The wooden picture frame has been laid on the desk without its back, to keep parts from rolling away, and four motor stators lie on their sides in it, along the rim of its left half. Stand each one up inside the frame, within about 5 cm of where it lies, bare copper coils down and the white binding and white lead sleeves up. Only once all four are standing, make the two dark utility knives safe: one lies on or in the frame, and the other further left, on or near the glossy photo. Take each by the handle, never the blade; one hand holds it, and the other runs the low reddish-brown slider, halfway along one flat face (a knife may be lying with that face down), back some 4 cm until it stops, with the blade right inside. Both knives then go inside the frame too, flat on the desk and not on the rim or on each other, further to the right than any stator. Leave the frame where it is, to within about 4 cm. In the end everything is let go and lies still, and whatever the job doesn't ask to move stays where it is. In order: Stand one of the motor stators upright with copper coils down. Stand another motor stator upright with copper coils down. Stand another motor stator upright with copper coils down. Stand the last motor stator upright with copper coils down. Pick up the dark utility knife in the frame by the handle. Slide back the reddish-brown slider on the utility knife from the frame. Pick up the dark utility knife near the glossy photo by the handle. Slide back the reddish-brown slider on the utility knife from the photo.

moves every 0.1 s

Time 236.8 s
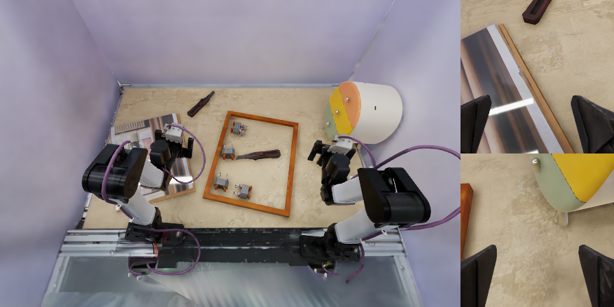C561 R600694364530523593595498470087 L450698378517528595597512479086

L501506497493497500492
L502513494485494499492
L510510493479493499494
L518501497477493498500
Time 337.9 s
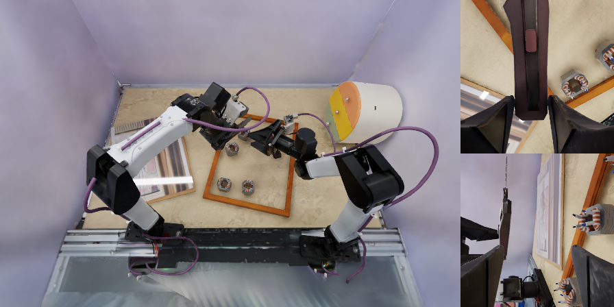C561 R521676365421511560521597509071 L492668354532590529566500425036

R487479494500499519500 L496510496498498502490
R491484496499500512500 L498508497
R493489497499500509500 L500504500
R493495496498500506500
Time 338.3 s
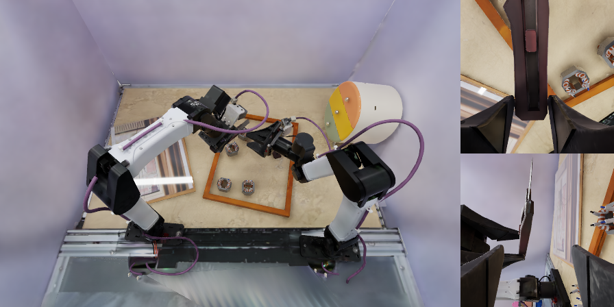C561 R519674364419504559510599507071 L491671353530591527568500426036

R493499496498500505500
R494502496497500504500 L501499502
R494501497497499503500
R495498498498500503500
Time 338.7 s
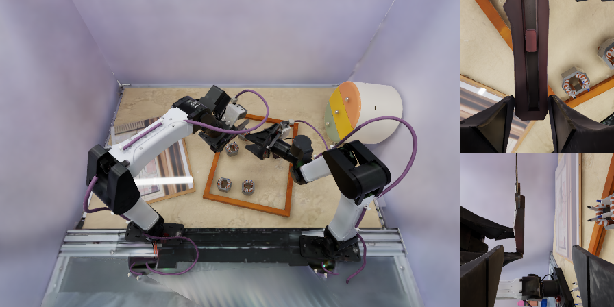C561 R518676363419505559508600502071 L491671353530591528568500427036

R495495499
R495494499
R496495499
R496495499
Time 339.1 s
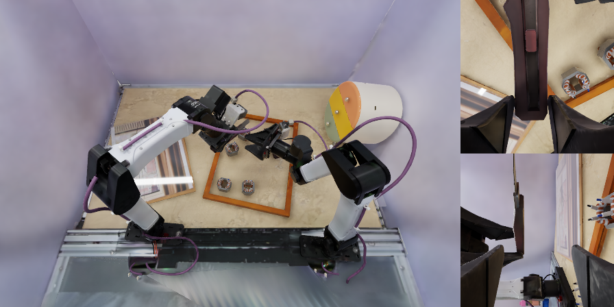C561 R518676363419505559508600501071 L491671353530591528568500427036

R496495499
R497495499
R498496500
R500497501
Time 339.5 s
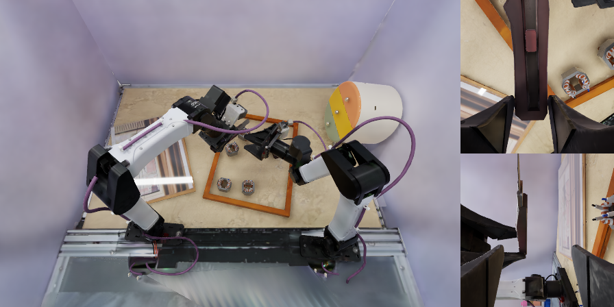C561 R517675362419504559506600502071 L491671353530591528568500427036

hold
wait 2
R491493505501500501500
R483486510500500502500
R478488515
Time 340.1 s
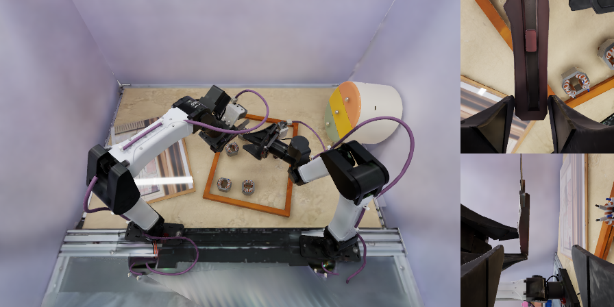C561 R515674363419503558505600502071 L491671353530591528568500427036

R478490520
R484498521
R489504518
R491504515
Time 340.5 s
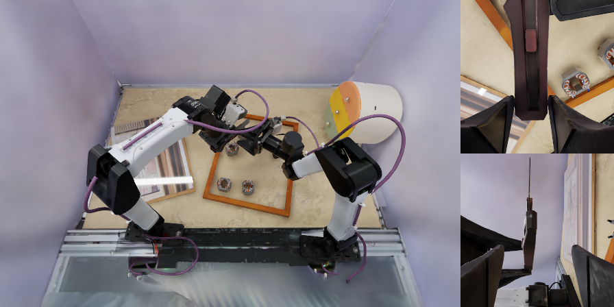C561 R510673367419502559504600502071 L491671353530591528568500427036

R491501514
R490499513
R490499513
R490499513
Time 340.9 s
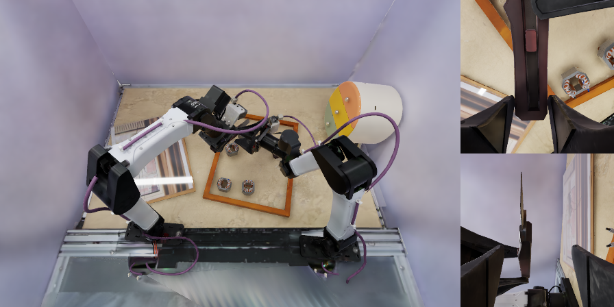C561 R508674369419502559504600502071 L491671353530591528568500427036

R492499511
R494499509
R496498507
R496497506
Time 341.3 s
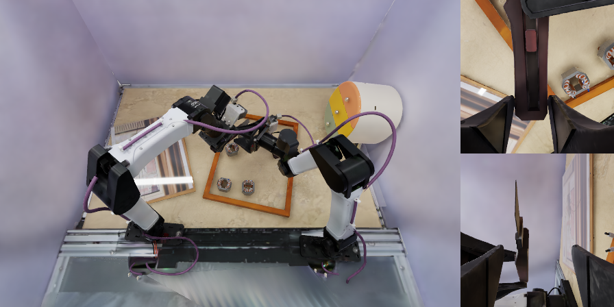C561 R507675370419502559504600502071 L491671353530591528568500427036

R496497506
R496497506
R497497505
R498499503
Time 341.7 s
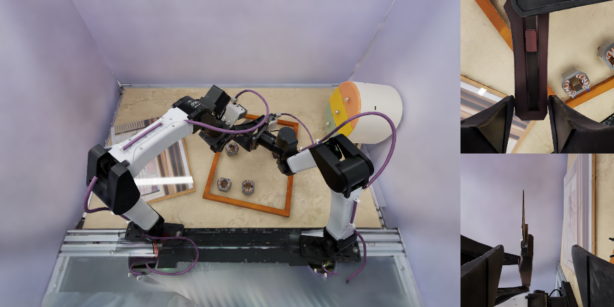C561 R506674371419502559504600502071 L491671353530591528568500427036

hold
hold
hold
hold
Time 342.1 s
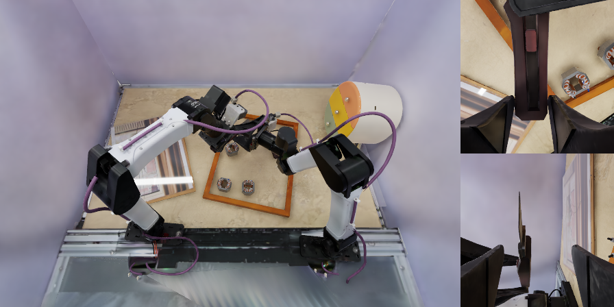C561 R506674371419503559505600501071 L491671353530591528568500427036

hold
hold
R500499500501500501468
R500499500501500501468
R500499500501500501476
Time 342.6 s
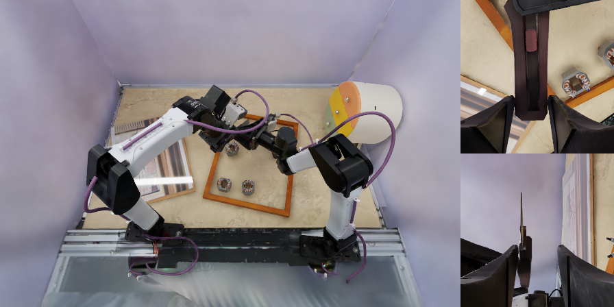C561 R506675372419503559504600501040 L491671353530591528568500427036

R501497500
R501498500
R501498500
R501498500
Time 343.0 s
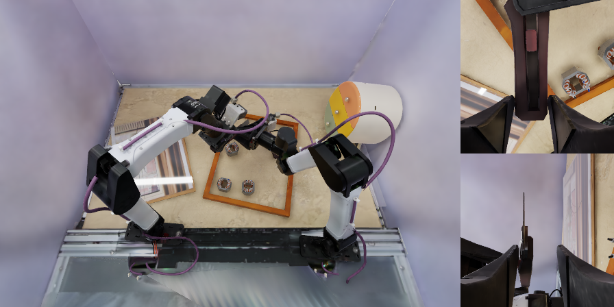C561 R506674372419502559504600501040 L491671353530591528568500427036

R498499497501500500495
R496499495501500500495
R493500492500500500493
R491500490
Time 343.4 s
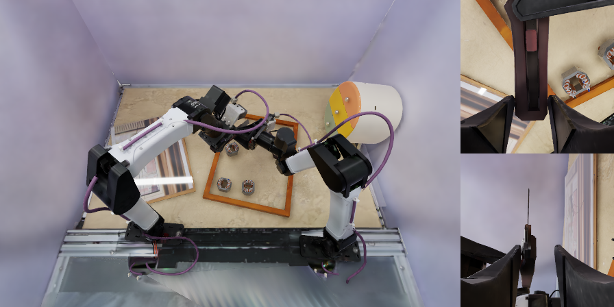C561 R505674371419501559503600502033 L491671353530591528568500427036

R491501488500500499493
R491502487499500499495
R492504486
R491505484 L502499501
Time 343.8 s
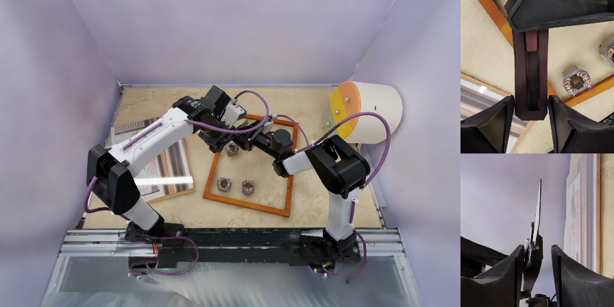C561 R502673370420501560503600503028 L491671353529592528568500427036

R489506480 L503499501
R488507477 L504499502
R486507475499497499500 L505498504
R485507473499495498500 L506498505502501497490
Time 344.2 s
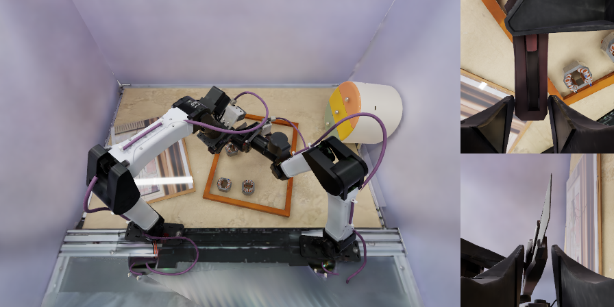C561 R499673368422500562502600503028 L490671353528592527568501427036

R486507474499494498500 L506498506503501497490
R492510480498497497500 L504499502
R498510485498499497500
R497512485497499497500 L499501497
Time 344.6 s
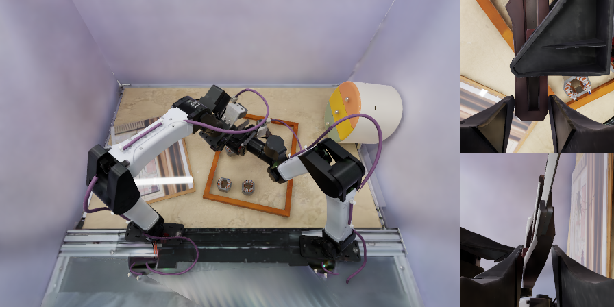C561 R496672365420498560501600505028 L492670354530591529568501427036

R495512483497498496500 L498501497
R495512483497498496500 L498501497
R496512483497498496500 L498501497
R498513485497499496500 L498501497
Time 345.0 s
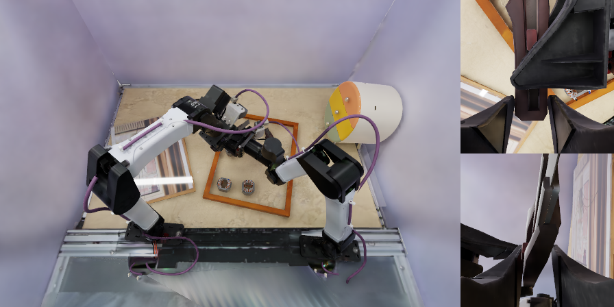C561 R493672363420498560500600505028 L491671354531591529568501427036

R500513487497499496500 L498501498
R501513488497498495500 L498501498
R502513489497498495500 L499501498
R502513489497498495500 L499501499
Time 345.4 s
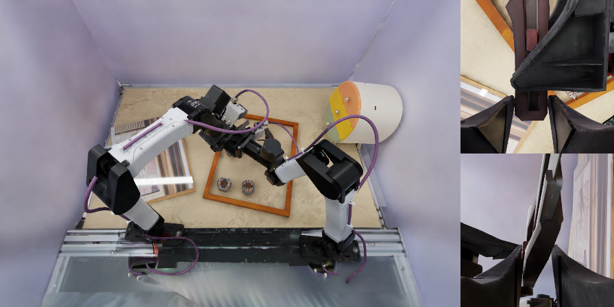C561 R493672362421497561500600505028 L491671354530591529568501426036

R502513489497498495500 L499501499
R501512490497498495500
R501512492497498495500 L498500501
R500511495498498496500 L498500503
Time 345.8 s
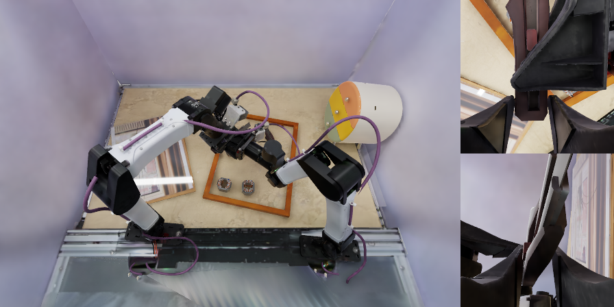C561 R494673360420498560501600504028 L492671352531591526567499425036

R499511497498499496500 L498500504
R499510497498499497500 L498500504
R499510497498499497500 L498500504
R499510497498499497500 L498499504
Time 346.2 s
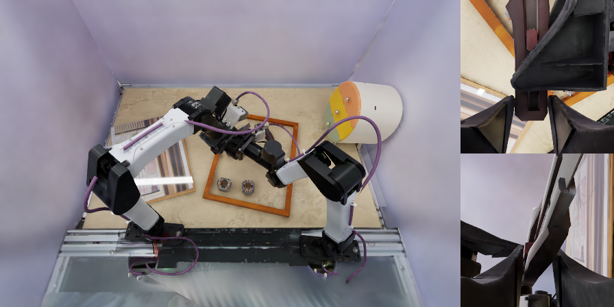C561 R494673360420499560502600504028 L492671352531592526567498425036

R499508498498499498500 L499498505
R500508498498499498500 L499498505
R500507499 L499497505
R500507499 L499497505
R500506499 L499498505
R500505499 L499498505
R500505498 L499497505
R500505498 L499498505
R500505498 L500498504
R500505499 L500498504
R500505499 L500498504
R500505498 L500498504
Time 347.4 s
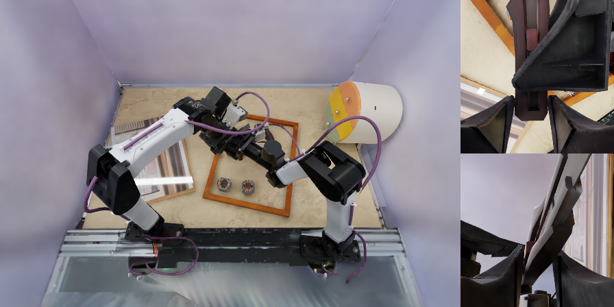C561 R494673360420499560503600504028 L492671352530592526567499426036

R500505499 L500498504
R500505499 L500498503
R500505499 L501498503
R500505499 L501498502
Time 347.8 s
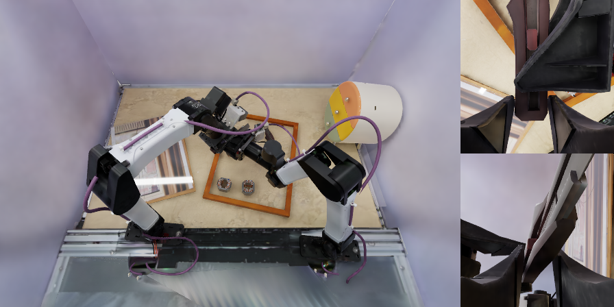C561 R494673360420499560503600504028 L491671352530592527567500426036

R500505499 L501498502
R500505499 L501498502
R500505499 L502498502
R500505499 L502498501
R500505499 L502498501
R500505499 L502498501
R500505499 L502498501
R500505499 L502498501
R500505499498499499540 L502498501
R500505499498499499540 L502498501
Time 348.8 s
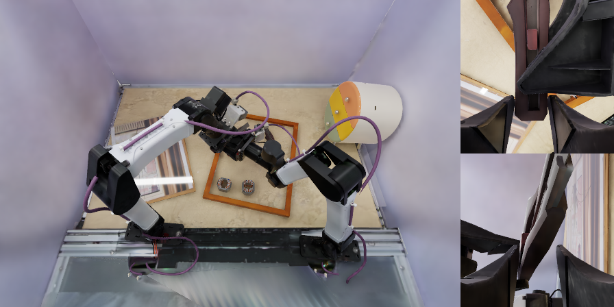C561 R494674360420501560504600503038 L491671353529591528567501426036

R500503499499499500533 L502499499
R499491501502500503505 L502501493496501499490
R499490501503500504500 L502501493496501499490
R499489501503500504500 L502501493496501499490
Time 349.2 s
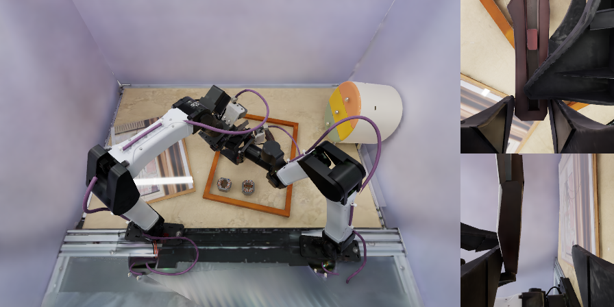C561 R494678359420506559507600500072 L491671355529590531568503427036

R499490501503500504500 L502501493496501499490
R499490501503500503500 L502502493496501499490
R503488506502501503500 L502503494497502499490
R508486511502502503500 L501504494498504499490
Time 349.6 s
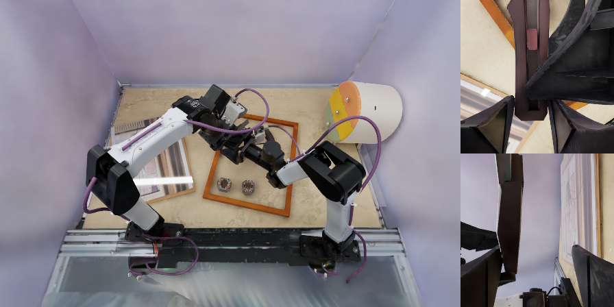C561 R494677359420505559506600501072 L491670355530590531568502427035

R517483517502506503500 L501504494499508498490
R525481522502510502500 L501503494500511497490
R523481521502510502500 L500504494500510498490
R527485521501512502500 L497507491499510499490
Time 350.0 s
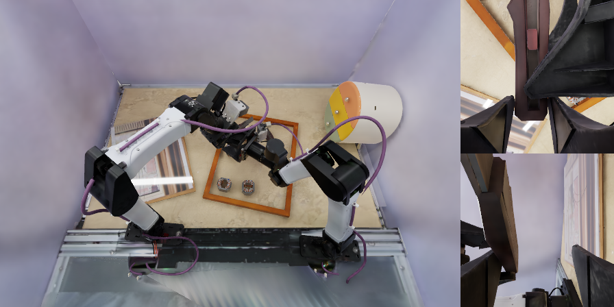C561 R497674361420503560505600502072 L494667356538587532563501423035

R529490521500513501500 L493512488498510502490
R531494522500515501500 L491516486497510503490
R532495523500515501500 L488516486497509504490
R527493523500515501500 L487515486496506504490
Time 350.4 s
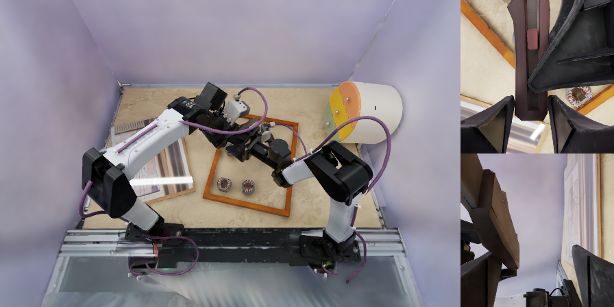C561 R500674361421502561505600502072 L495667357542585531558501418036

R527494524500515501500 L487515486495505504490
R527495524500515500500 L487515485495505504490
R528497524500516500500 L487516484495505505490
R529498525500516500500 L487516484495505505490
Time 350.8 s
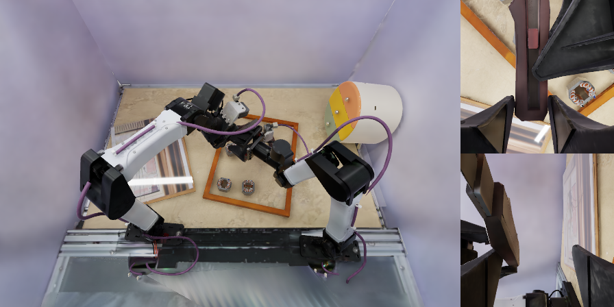C561 R502675362423503563505600502072 L494668357544584531554503416035

R529496525500516500500 L490514485495505504490
R527495525501516501500 L492512486495504503490
R525494524501515501500 L493512486494503503490
R522492522501514501500 L494512486494503503490
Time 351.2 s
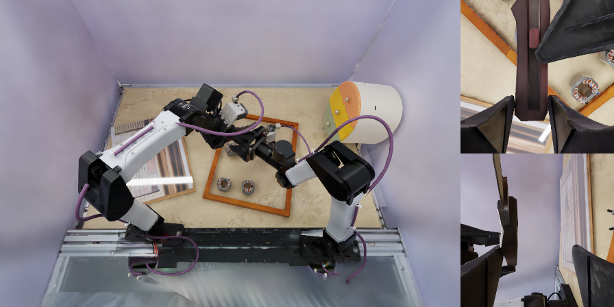C561 R505676363424504565505600501072 L493668357544584531552504415035

R520491521501513501500 L495512486494502503490
R519491521501513501500 L495512486494502503490
R519490522502513501500 L496511487494501502490
R516488519503512502500 L498508491495501502490
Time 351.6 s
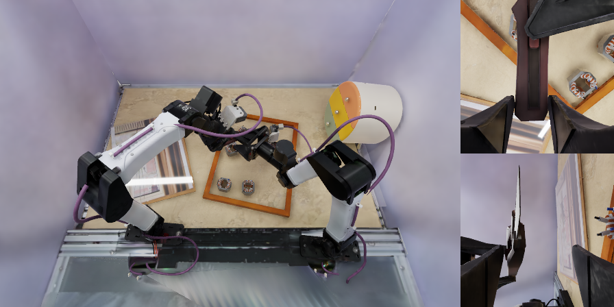C561 R508678366429506570507600498072 L492669354543586528551502414035

R509485512504508502500 L499506495497501501490
R503485505504504503500 L500505498
R500485501504501503500 L500504500
R498489500503500502500 L500503501
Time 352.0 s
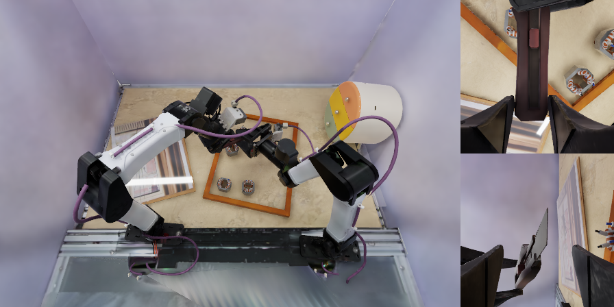C561 R510676368433504574506600500072 L492670353543586526551501414035

R497493499 L501502501
R497495498 L501502501
R497495498 L501502501
R498496499 L501502501
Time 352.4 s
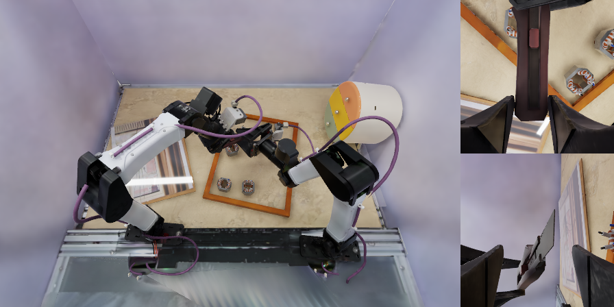C561 R510675369434503575505600501072 L492670353543586526551501414035

R498497499 L501502501
R499499499 L501502501
R498499499 L501502501
L500502501
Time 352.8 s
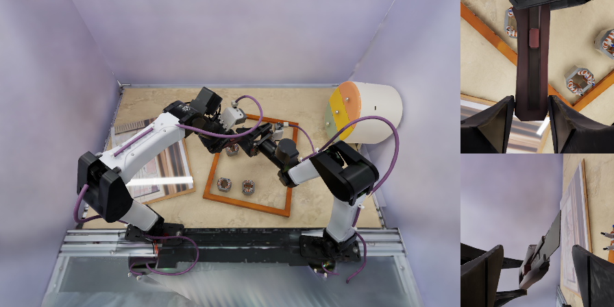C561 R510674369434502575505600502072 L492670353543586526551500414035

L500501502
hold
hold
hold
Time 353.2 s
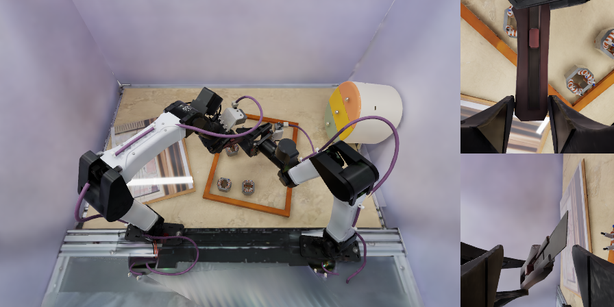C561 R510674369434502575505600502072 L492671353543587525551500414035

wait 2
L500498502502500497490
L500498502504500493490
L499498502506500490490
L498494502508500488490
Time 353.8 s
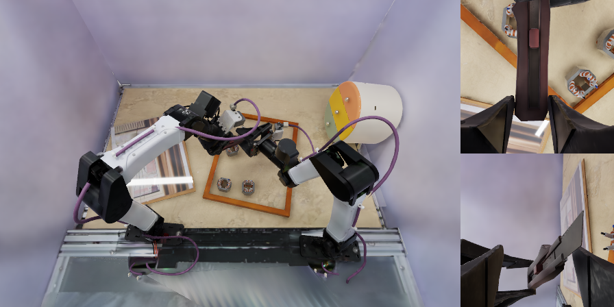C561 R510674369434502575505600502072 L491674353545586526551499414035

L501486504509500487490
L504483506509501487490
L505486505507501490490
L504490503505501493490
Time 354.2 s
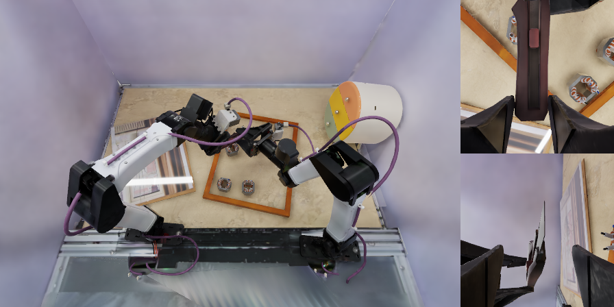C561 R510674369434502575505600502072 L490673354551580531551500414035

L503491501503501495490
L502490501503501496490
L502490500503501496490
L501491500502501497490
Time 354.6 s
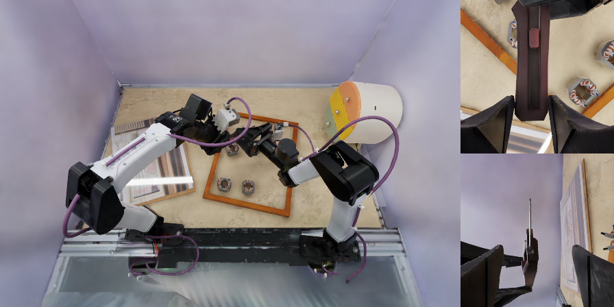C561 R510674369434502575505600502072 L491671354554578532551500414035

L501494500
hold
hold
hold
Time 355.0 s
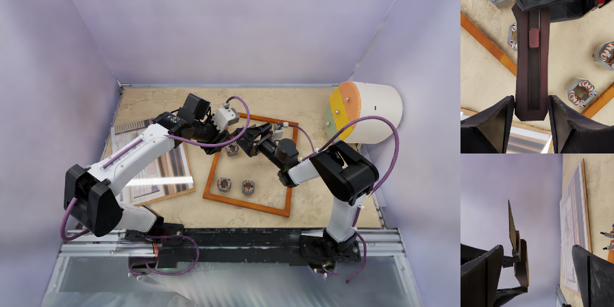C561 R510674369434502575505600501072 L491670354555577532550500414035

R500500501500500500477
R500500501500500500477
R500500500500500500483
hold
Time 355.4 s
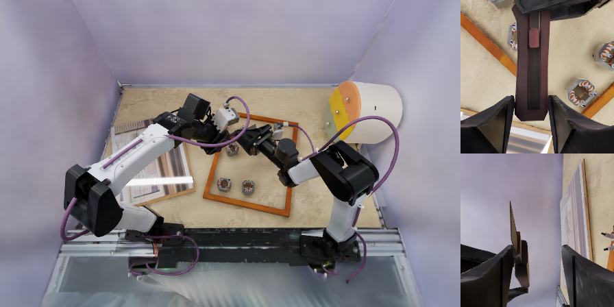C561 R510674369434502575505600501049 L491670354555577532550500414035

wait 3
R497501498500500500493
R494501496500500500493
R491501494500500500489
R490501493500501500494
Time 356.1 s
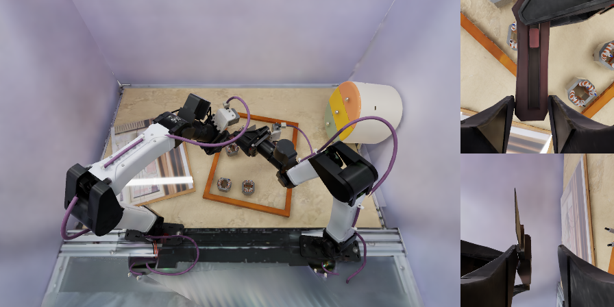C561 R508674367432502573505600502041 L491671354555577532550500414035

R490501495500502501491
R490501495501503501495 L500497502
R488501494501503501493 L501497502
R486501492 L503496503503500498490
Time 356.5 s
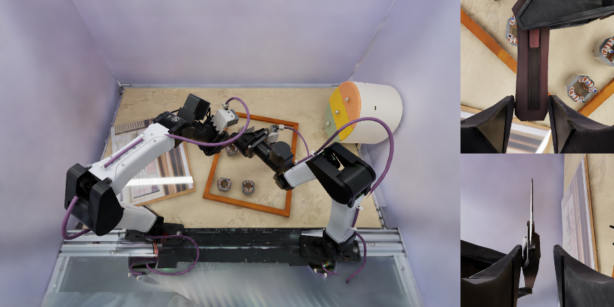C561 R506674366435502576505600501032 L490671353554579531551499414035

R483501489501501501495 L504495504503500498490
R481502487 L505495504503500498490
R485504491 L503496503
R489506496501503500500 L502497501
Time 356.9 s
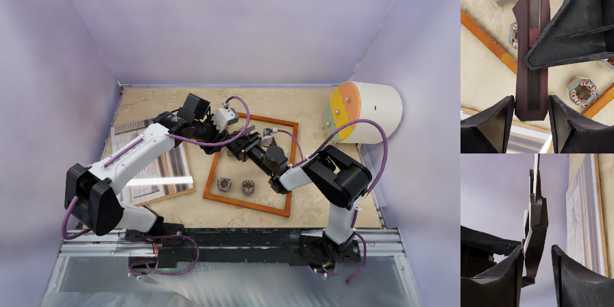C561 R499673361433500574503600502028 L491671354555577533551500414035

R494507500501504499500
R495508500501504499500
R495509501501504499500 L499501497
R495510500501504499500 L498501497
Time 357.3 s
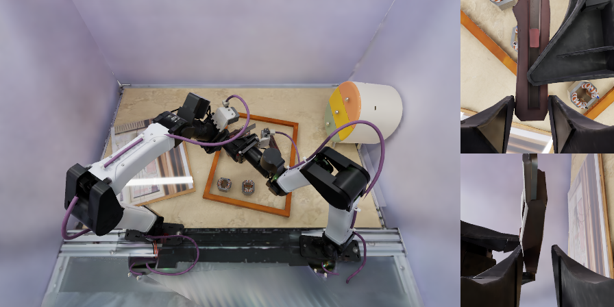C561 R497672360434499575502600503028 L491670355555576533551501414035

R494510500501504499500 L498501497
R494511500501503499500 L498501497
R494511500500503498500 L498501497
R496511502500503498500 L498501497
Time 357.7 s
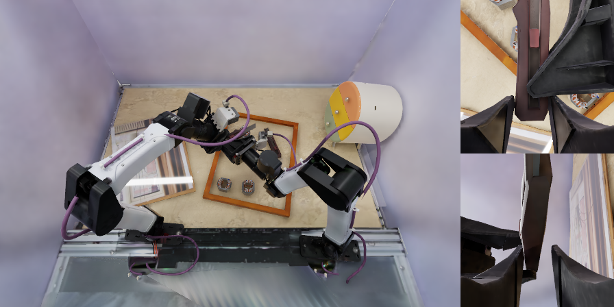C561 R494672358434499575502600503028 L491670355555577533551501414035

R498511503500503498500 L499501497
R500512504500503498500 L499501498
R501513504500503498500
R501513504500502498500
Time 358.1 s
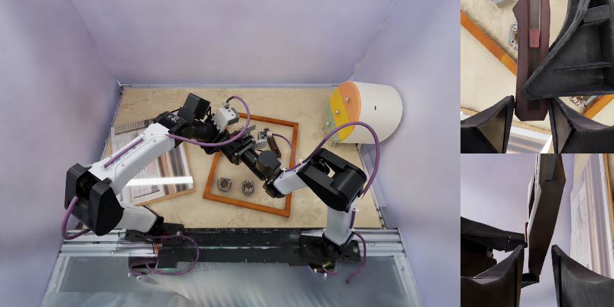C561 R494671358435498576501600504028 L491670354555577532551500414035

R501513503500502498500
R501511503
R501508502
R502507502500502497500
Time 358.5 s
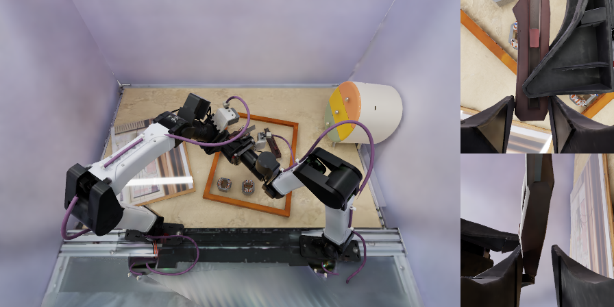C561 R493673358435497576501600505028 L491671354554577533551500414035

R502508502499501497500
R502508502499501497500
R502507502498501498500
R501507501
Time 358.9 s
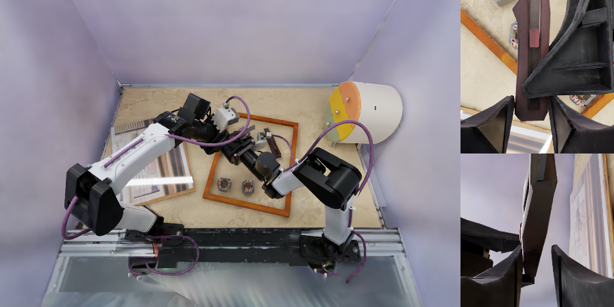C561 R493672358435497576502600506028 L491671354554577533551500414035

R501507500
R501507500
R501507501
R501507501
R501507500
R500507500
R500507499
R500507500
R500507500
R500506500
R500506500498500498540
R500506500498500498540
